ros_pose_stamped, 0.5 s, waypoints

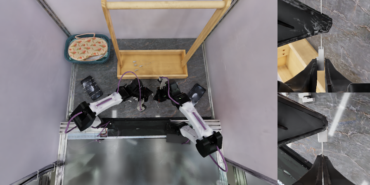R 212 -93 132, 22 61 -76, 42 -77 -49, 0. L 239 -63 134, -8 -83 -55, -32 54 -78, 8. Camera 47 10 1004, 21 2 -98, 9 -100 0
right_pose: {position: {x: 0.2116, y: -0.0926, z: 0.1323}, orientation: {x: -0.924, y: -0.171, z: -0.172, w: 0.297}}
right_gripper: {position: 0.0004}
left_pose: {position: {x: 0.2385, y: -0.0627, z: 0.1342}, orientation: {x: 0.126, y: -0.870, z: 0.463, w: 0.113}}
left_gripper: {position: 0.0081}

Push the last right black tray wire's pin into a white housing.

right_pose: {position: {x: 0.2088, y: -0.0946, z: 0.1356}, orientation: {x: -0.924, y: -0.171, z: -0.172, w: 0.297}}
right_gripper: {position: 0.0000}
left_pose: {position: {x: 0.2398, y: -0.0623, z: 0.1376}, orientation: {x: 0.123, y: -0.868, z: 0.469, w: 0.109}}
left_gripper: {position: 0.0000}
